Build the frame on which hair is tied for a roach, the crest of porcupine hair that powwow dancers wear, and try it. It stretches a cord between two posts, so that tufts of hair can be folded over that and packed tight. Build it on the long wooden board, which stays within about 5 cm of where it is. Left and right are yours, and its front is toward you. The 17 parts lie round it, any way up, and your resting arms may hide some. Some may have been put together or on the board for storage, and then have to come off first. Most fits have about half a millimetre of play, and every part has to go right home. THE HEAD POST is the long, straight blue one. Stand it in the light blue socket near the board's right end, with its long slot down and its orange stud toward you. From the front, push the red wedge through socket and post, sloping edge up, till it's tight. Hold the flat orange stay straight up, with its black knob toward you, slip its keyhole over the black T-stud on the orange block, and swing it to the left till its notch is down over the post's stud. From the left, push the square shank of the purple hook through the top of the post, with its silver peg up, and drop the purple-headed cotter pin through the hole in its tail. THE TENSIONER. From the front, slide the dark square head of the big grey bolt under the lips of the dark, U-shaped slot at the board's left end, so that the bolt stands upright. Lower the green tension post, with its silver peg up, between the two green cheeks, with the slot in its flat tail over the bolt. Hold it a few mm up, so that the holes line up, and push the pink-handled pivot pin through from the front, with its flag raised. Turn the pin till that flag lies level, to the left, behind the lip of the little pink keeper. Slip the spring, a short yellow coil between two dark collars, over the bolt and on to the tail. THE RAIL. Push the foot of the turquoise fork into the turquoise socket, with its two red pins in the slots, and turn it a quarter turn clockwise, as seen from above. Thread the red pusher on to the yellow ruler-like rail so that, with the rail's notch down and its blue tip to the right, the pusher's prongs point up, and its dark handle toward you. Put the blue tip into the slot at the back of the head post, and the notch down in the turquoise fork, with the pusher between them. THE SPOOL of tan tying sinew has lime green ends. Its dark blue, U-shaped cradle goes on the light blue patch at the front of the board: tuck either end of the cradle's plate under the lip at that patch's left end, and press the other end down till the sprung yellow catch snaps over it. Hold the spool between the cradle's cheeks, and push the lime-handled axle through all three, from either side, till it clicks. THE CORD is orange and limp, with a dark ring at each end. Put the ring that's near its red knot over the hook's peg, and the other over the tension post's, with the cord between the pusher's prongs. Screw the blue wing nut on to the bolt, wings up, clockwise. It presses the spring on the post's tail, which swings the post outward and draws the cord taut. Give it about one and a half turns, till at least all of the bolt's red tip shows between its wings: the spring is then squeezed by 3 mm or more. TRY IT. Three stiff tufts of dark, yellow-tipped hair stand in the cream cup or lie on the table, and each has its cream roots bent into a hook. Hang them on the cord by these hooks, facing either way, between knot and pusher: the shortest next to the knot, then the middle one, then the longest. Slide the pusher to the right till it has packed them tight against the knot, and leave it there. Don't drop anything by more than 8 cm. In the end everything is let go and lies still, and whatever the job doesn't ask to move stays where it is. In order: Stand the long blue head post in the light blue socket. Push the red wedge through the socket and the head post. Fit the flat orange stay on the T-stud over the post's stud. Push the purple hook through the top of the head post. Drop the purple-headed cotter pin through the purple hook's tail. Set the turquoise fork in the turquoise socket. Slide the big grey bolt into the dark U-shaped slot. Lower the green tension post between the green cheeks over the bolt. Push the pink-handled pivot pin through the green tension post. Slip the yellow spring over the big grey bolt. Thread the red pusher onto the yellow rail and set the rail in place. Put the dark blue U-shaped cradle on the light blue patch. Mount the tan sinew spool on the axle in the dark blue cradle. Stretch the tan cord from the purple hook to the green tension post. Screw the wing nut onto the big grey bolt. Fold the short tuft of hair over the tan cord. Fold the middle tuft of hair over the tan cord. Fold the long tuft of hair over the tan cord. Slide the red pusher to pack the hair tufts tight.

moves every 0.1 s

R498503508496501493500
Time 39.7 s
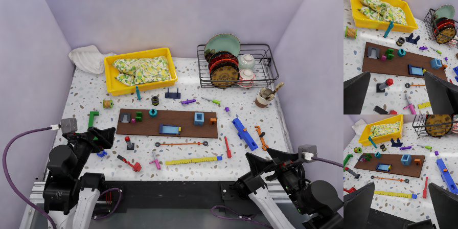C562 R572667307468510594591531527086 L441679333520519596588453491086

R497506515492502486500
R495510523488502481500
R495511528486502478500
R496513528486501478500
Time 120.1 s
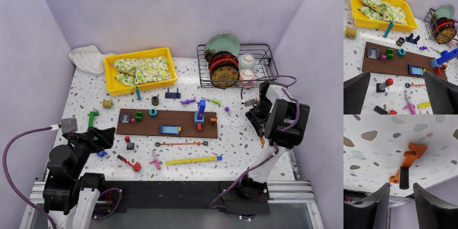C562 R609735351508598480590502544036 L441679333520519596588453491086

R504510502502500499500
R504510500501500499500
R504510499
R504508500501500499500
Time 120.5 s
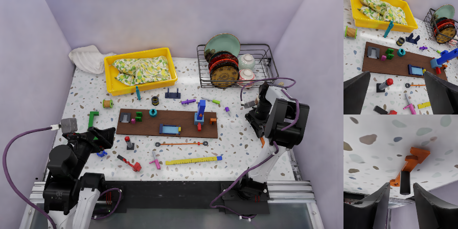C562 R609737349508597479590503544036 L441679333520519596588453491086

R504506501
R504503503
R504502504
R504502503
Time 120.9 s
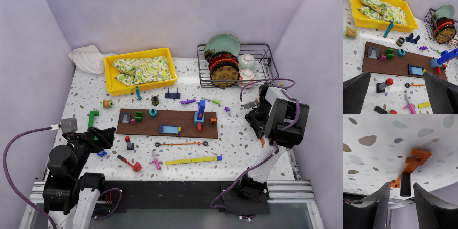C562 R609738349507597479590503544036 L441679333520519596588453491086

R504502503
R503502502
R502501502
hold
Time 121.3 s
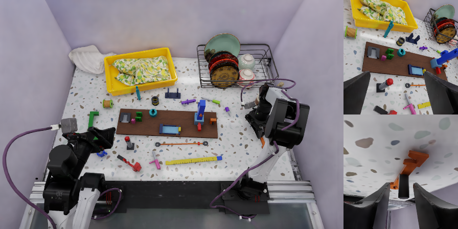C562 R610739350508598480590502544036 L441679333520519596588453491086

hold
hold
R500499500499500500463
R500499500499500500463
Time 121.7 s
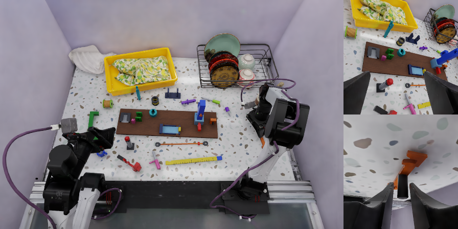C562 R610739350508598481590501544025 L441679333520519596588453491086

R500499500499500500476
R500500500500500500485
R500500500500501500485
R500500500500500500485
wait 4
R497484496498502499490
R495469492497503498490
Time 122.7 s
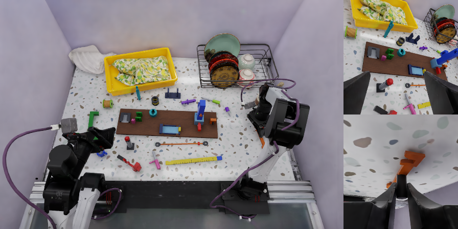C562 R610738349509597479590501544015 L441679333520519596588453491086

R483454493503504493490
R472443495510505488490
R459439497518503485490
R453442497523501485490
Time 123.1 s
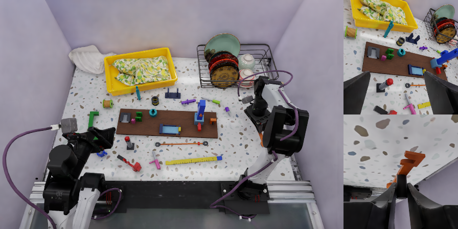C562 R603724350518598489589489544015 L441679333520519596588453491086

R456454494524501487490
R461464493524502489490
R465471496526502492490
R467474501529501493490
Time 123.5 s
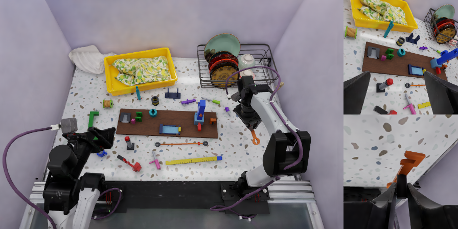C562 R589713348527596510585471545015 L441679333520519596588453491086

R469476505531501496490
R470477510533500497490
R472479513534500500490
R473479515535500501490
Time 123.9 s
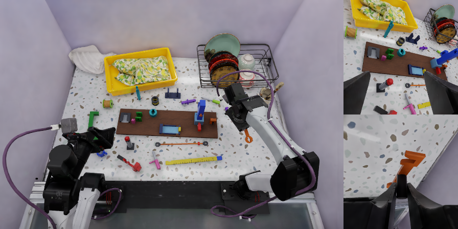C562 R580708347529589534581458541015 L441679333520519596588453491086

R473479517535501503490
R473477520536501505490
R473477521536502507490
R473477521537502509490
